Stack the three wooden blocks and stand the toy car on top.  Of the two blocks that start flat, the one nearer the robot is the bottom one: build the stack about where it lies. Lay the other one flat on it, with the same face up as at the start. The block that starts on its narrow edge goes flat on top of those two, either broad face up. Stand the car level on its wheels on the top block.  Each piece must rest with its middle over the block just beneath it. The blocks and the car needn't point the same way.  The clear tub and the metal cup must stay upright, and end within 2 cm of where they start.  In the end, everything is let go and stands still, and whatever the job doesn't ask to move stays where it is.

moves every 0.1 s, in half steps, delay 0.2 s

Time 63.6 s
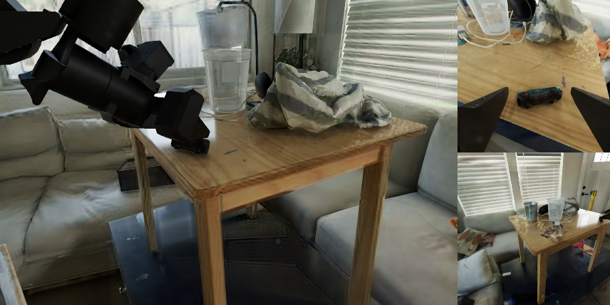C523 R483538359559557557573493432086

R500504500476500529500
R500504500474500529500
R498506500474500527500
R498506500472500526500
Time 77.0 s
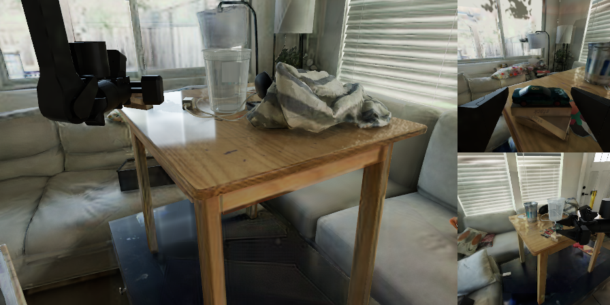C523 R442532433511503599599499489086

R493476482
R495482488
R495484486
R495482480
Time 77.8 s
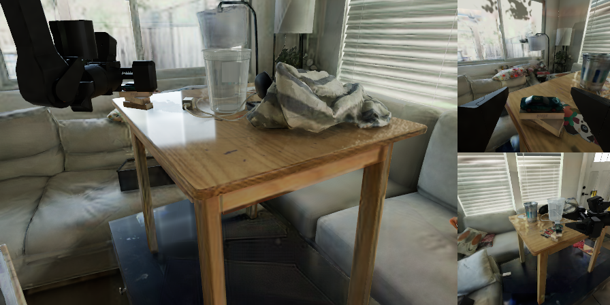C523 R440523426511503599599499489086

hold
hold
hold
hold
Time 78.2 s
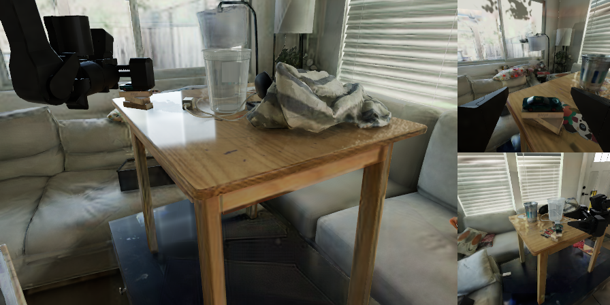C523 R440523425511503599599499489086

hold
hold
hold
hold
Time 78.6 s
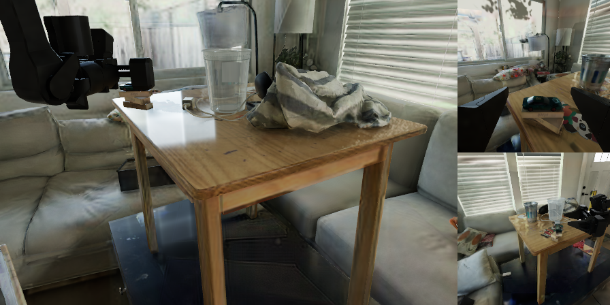C523 R440523425511503599599499489086

hold
hold
hold
hold
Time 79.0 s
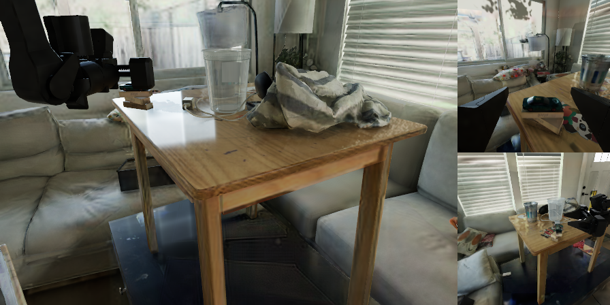C523 R440522425511503599599499489086

hold
hold
hold
hold
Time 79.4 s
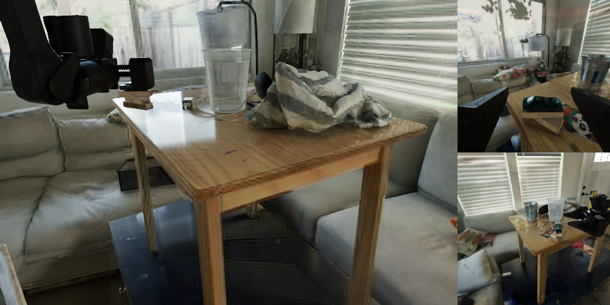C523 R440522425511503599599499489086

done
